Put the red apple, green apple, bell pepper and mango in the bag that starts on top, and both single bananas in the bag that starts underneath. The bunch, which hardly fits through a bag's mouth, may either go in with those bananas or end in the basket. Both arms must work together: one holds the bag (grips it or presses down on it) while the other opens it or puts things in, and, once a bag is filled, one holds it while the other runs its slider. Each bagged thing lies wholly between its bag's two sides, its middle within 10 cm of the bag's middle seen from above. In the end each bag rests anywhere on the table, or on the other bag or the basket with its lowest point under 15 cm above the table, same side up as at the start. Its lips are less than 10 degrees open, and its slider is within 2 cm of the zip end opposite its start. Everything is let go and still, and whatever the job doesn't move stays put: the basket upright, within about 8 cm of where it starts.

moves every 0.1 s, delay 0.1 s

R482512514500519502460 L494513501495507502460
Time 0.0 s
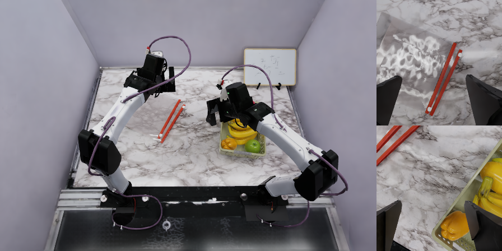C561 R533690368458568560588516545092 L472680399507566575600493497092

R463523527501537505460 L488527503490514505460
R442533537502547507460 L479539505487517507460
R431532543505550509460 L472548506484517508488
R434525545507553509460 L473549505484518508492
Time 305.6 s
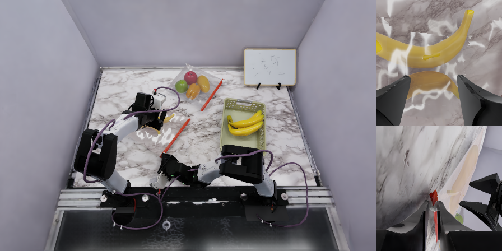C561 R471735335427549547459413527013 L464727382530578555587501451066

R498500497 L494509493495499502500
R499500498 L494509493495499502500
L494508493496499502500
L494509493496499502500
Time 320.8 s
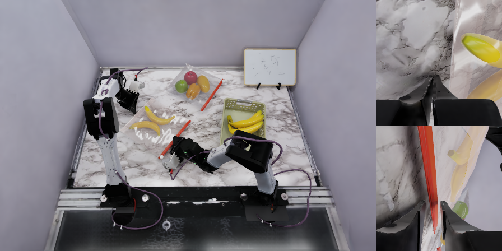C561 R485734357428549549460413529024 L434737402537592515579477444000

L506499497499501497500
L504499497
L503499497
L502499498
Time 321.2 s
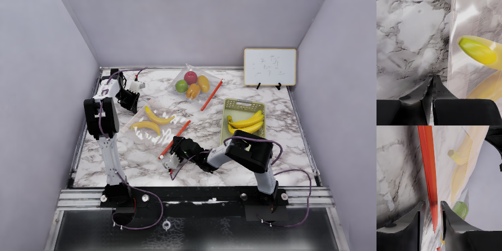C561 R485734357428549549460413529024 L435737402540591515579475444000

L501499498
hold
hold
hold
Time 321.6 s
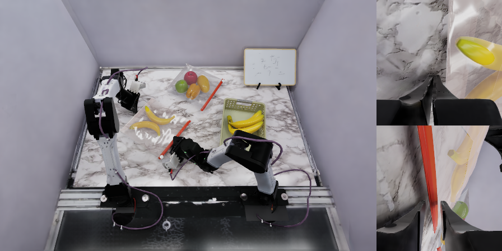C561 R485734357428549549460413529024 L435737401540590515578474443000

hold
R500501499500500500484
R500501499500500500484
R500501499500500500489
hold
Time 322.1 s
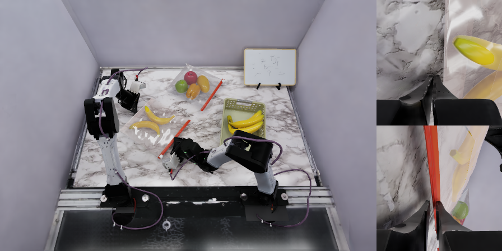C561 R485735357428549549460413529010 L435737401540590514578474443000

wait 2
L501499500
L503499499
L505499497
L506498497
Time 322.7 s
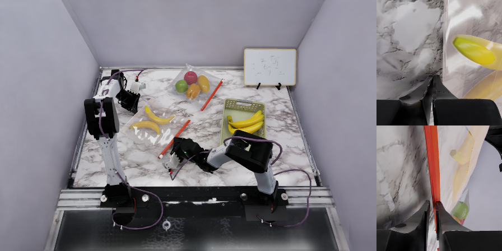C561 R485735357428549549460413529010 L436738400540591513578473443000

R500499500 L505493498
R500498500500500499500 L505491498501499500500
R500497501 L505489499
R499495501 L506487498
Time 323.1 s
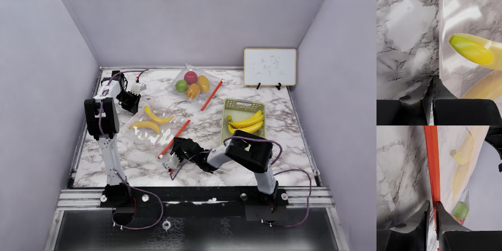C561 R485735357428549549460413529010 L436738400540591513578474443000

R498493502 L507484498
R497491502 L508482497
R495487503 L509480497
R494483504 L510478497
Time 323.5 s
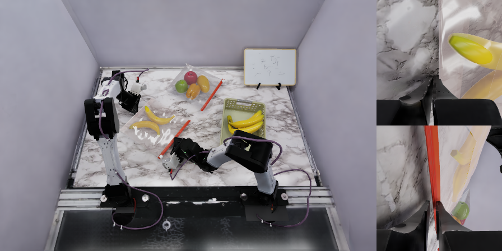C561 R485735357429550549459414530010 L436737400539591514578475443000

R494483504 L510479496
R495483503 L511480496
R496483503 L512481496
R496482503502500502500 L512482496
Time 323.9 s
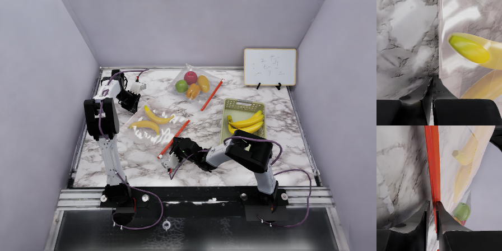C561 R484735357430552548458415531010 L435736400538591514578476443000

R496482503502500503500 L512482496
R496482503502500503500 L512482495
R496482503502500503500 L511484496
R495485503502500503500 L509488495498499498500
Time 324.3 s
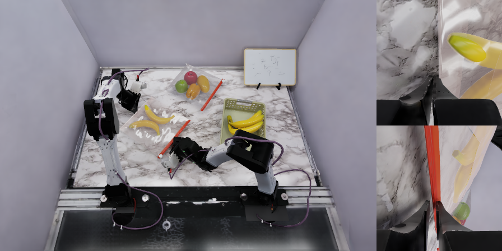C561 R485734357430552549458415531011 L436733400538591516578478442000

R495489502502499503500 L508494494497499497500
R495493502502499502500 L507500493496500497500
R495494501502499502500 L506503493496500498500
R495494501502499503500 L506503493497500498500
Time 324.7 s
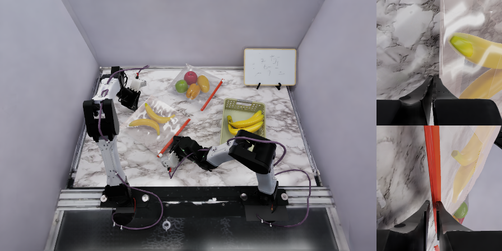C561 R485733357430552549458415531012 L437731400538591516579477443000

R495493501502499503504 L505503496498501498500
R496495501502499503490 L503503498
R497497500 L501503499
R498499500501499501504 L501503499
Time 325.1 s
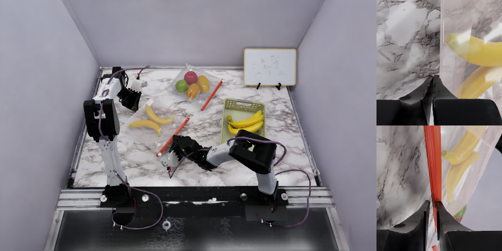C561 R484731358429550550460413529011 L438731399538591515579476443000

L501503499
R499503499 L501503500
R501506498 L501503500
R503510497498499497500 L500504500
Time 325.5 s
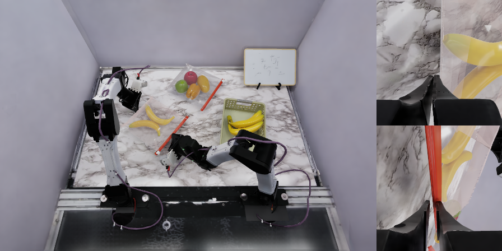C561 R483728359428547551462412528011 L438731399539591515579475443000

R503510497498499497500 L499504500
R503511497498500497500 L499504500
R503510497498500497500 L499503500
R503510497498500497500 L499503500
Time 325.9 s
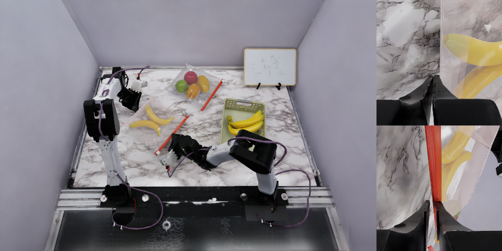C561 R483728359428547551462412528011 L438731399540591515578475443000

R503510497498499497500 L499502500
R503511497498499497500 L499502500
R503510497498499497500
R503511497498499497500
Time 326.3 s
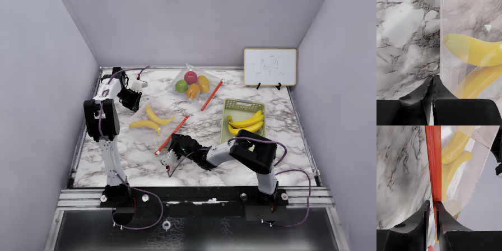C561 R483728359428547551462412528011 L438732399540591515578475442000

R503510497498500497532
R504509496498500497532
R504508496498500497526
R507510496497500496500 L491500509503499504500
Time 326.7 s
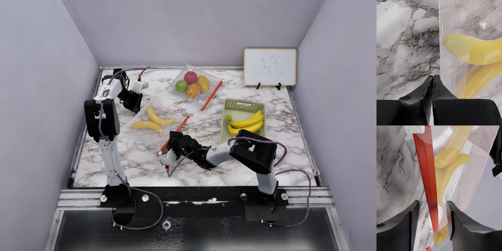C561 R482727359427546551463411527042 L441732396544589511576470443000

R508510496497500495500 L485500512503499505500
R508509496497500495500 L480500513502500505500
R517503489497500495500 L476497515502500504500
R529498483497500494500 L474497517502501504500
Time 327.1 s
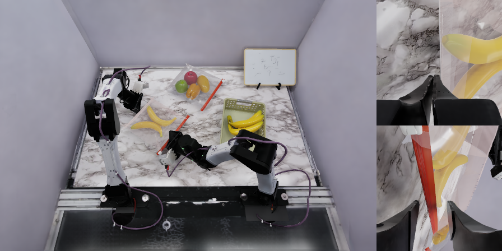C561 R481726359426545550464411527042 L441731397544589510576469443000

R535490482494501490500 L472484508502501504528
R538488484491501486500 L473471500501502504528
R527471494494501489500 L475457494500502504524
R518458501496501492500 L478447493501503504500
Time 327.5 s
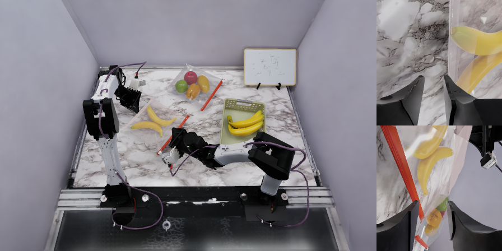C561 R486708356425543550465410526042 L436723397544589507576467444028

R514475504497502493500 L477442500505500504500
R514499503496502492500 L476443504508498505500
R516528498494501488500 L479460505507498505500
R516542496493501486500 L482476504506499505500
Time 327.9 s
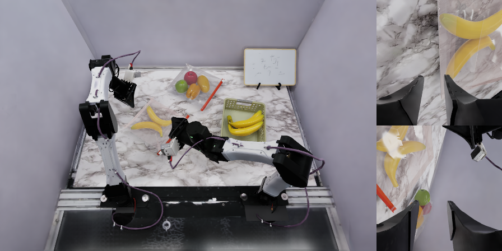C561 R486695358423539551469408524042 L433709397544589511577469444028

R515538497494501487500 L485489503504499504500
R514535497495502489500 L486494504504500504500
R513532497495502490500 L486494507505500505500
R510527498496502492500 L485494508506500505500
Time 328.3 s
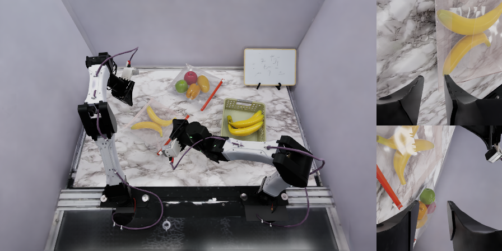C561 R488700357426545550464410526042 L433708396544589509577468444028

R507519499497501495500 L486495508506500505500
R503510501 L488496507505500504500
R502502501 L491497506504500504500
R499498501 L495497505503500503500
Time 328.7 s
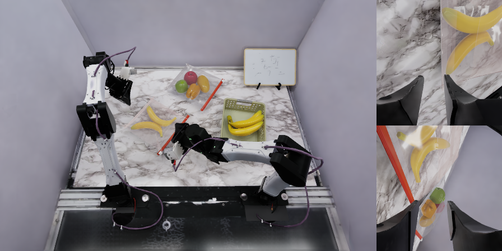C561 R490705357428550549459414529042 L430707397543590512577471444028

R498497500 L498498503502500502500
R498497500 L499499502
R498497500
R498497500
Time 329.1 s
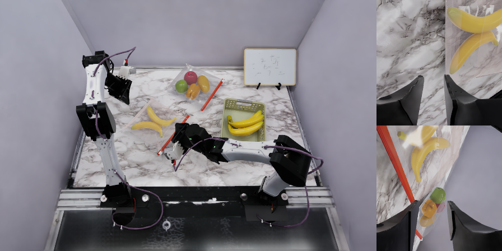C561 R490705357428550549459414529042 L430707398541590513578473443028

R498497500
R498497500
R498497500
R499497500
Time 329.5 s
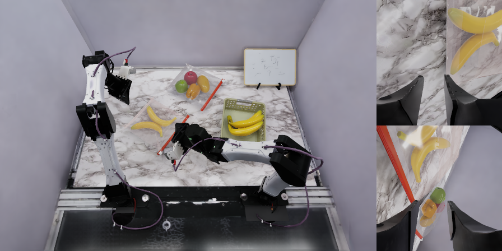C561 R490705357428550549459413529042 L430707398541590513578473443028

R499497500
R499498500
hold
hold
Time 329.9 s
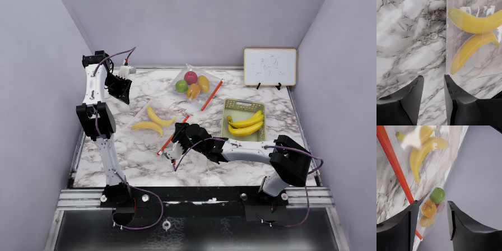C561 R490705357428549549460413529042 L430707398541590513578473443028

hold
hold
hold
hold
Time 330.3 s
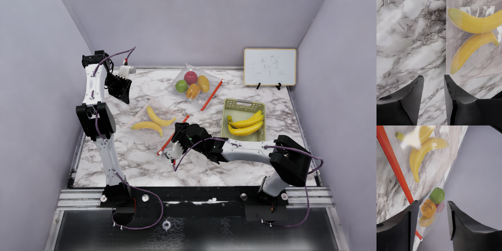C561 R490705357428549549460413529042 L430707398541590514578474443028

hold
hold
hold
hold
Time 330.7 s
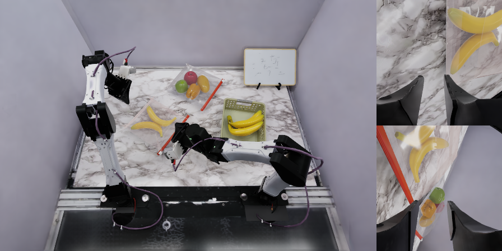C561 R490705357428549549460413529042 L430707398541590514578474443028

hold
hold
hold
hold
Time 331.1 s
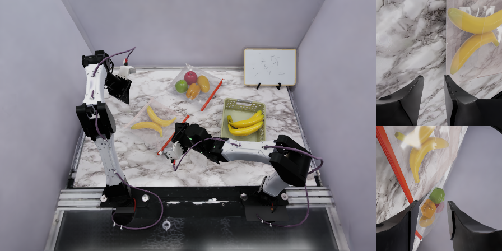C561 R490705357428549549460413529042 L430707398541590514578474443028

done
